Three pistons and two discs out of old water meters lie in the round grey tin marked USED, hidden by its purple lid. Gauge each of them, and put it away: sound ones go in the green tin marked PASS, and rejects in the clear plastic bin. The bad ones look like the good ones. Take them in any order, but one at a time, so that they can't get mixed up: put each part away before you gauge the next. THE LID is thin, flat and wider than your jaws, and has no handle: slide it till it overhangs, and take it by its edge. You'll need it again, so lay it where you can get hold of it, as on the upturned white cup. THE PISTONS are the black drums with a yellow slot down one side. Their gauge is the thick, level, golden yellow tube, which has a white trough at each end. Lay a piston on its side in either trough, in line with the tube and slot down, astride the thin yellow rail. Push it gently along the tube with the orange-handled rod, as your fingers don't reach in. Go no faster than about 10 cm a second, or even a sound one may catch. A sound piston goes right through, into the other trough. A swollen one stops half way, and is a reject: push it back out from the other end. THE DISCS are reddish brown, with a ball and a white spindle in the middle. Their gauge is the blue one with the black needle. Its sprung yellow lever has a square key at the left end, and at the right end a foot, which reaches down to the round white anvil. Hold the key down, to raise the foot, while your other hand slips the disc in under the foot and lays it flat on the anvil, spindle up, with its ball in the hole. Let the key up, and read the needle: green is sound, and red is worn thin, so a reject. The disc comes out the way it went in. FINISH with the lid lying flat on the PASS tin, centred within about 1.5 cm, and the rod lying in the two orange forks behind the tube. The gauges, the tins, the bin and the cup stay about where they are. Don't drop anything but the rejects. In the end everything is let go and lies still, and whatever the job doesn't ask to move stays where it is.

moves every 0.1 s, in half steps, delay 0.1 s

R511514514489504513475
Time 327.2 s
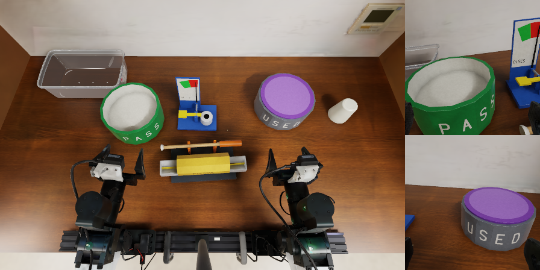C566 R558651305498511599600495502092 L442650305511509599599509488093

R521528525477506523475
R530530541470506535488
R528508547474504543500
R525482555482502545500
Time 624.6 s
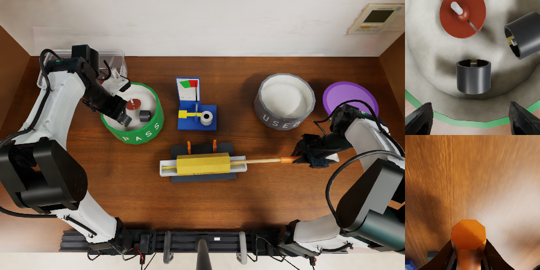C566 R573678304465594497506499400020 L426661341503599515589504455062

R484500499
R484500499
R482500499
R488500499
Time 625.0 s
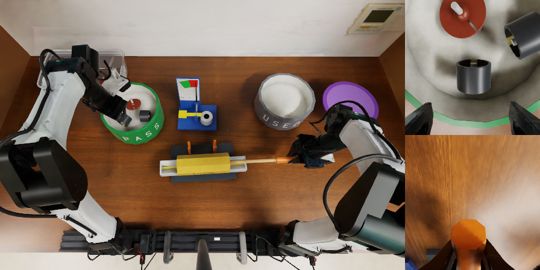C566 R570678304465594497505499400020 L426661341503599515589504455062

R488500499
R482502499
R476502499498498500490
R476502497
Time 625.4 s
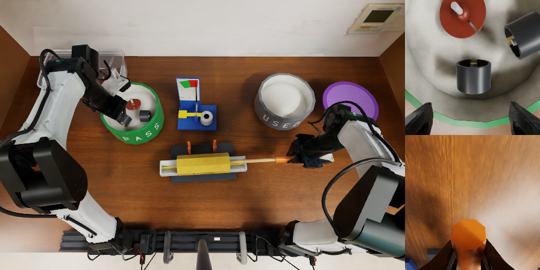C566 R569678304467595498505500400020 L426661341503599515589504455062

R476504495496500504490
R476506493496500508490
R476506493496500508490
R476506493494500508490
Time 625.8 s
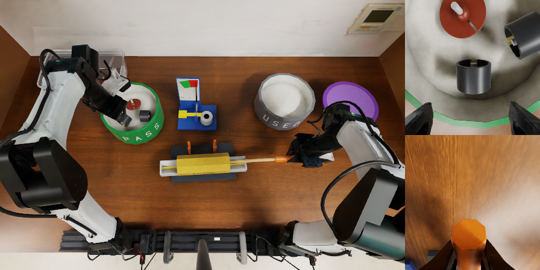C566 R569677305469595499505501400020 L426661341503599515589504455062

R476504493494500508490
R476504495496500508490
R478504497496500508490
R476504495496500508490
R476504495496500508490
R476504495496500508490
R476504495494500508490
R476504495494500508490
R476504495496500508490
R506504502498494508490
R532504506500490508490
R561504511500490508490
R585502514502492504490
R595500514502492502490
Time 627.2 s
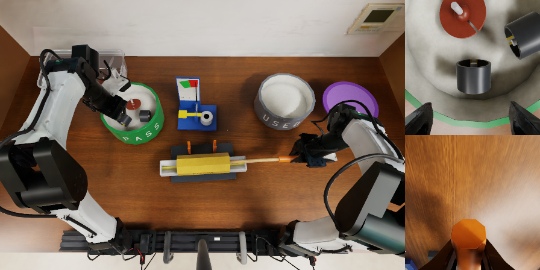C566 R574678305467594498506500400020 L426661341503599515589504455062

R597500511502492500490
R597502509500494498490
R596500505498498496490
R565490511496500496490
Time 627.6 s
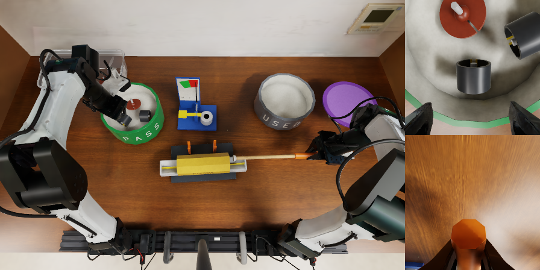C566 R587677307465594500504502400020 L426661341503599515589504455062

R537482516494502496490
R500480532
R474484547498500500490
R452490552
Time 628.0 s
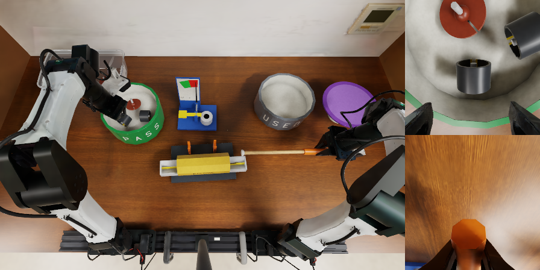C566 R592673309466594501502502400020 L426661341503599515589504455062

R444492553
R438494551496506504490
R436496549498506504490
R432500545498508504490
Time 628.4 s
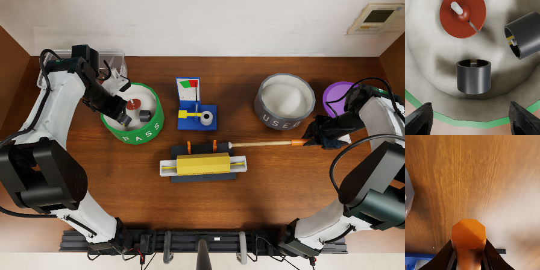C566 R582671317466594500505502400020 L426661341503599515589504455062

R432502543500508502490
R428502535500508502490
R425504526500508502490
R422506512498508502490
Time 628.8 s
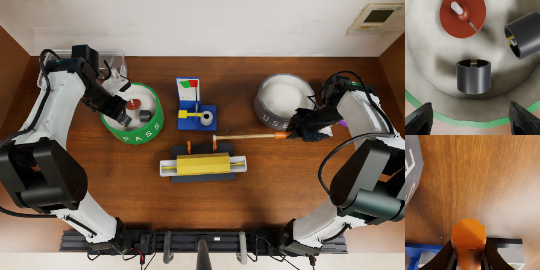C566 R567671324465594501505503400020 L426661341503599515589504455062

R420504502498508502490
R422498494500508502490
R421496490502508502490
R423498484502508502490
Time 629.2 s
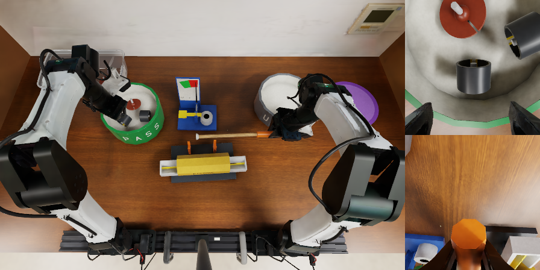C566 R553672325465593502505504400020 L426661341503599515589504455062

R423498480500508502490
R425500477498508502490
R429500481498508500490
R453500488498508500490
